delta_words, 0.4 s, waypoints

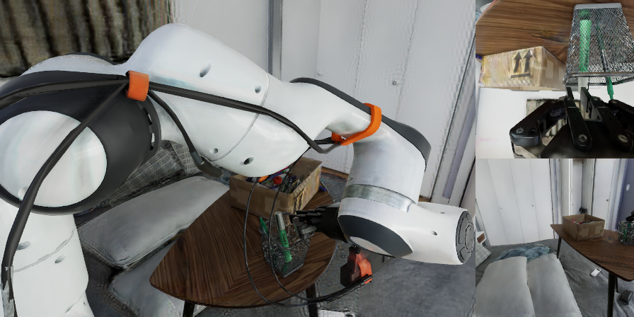R 123 449 576, -49 47 73, -83 1 -56, 19. Camera 581, -1 46 89, 100 3 0

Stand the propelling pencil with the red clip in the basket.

R right 12 up 41 away 78 tipnear 23 cw 18 tipright 9 open 1
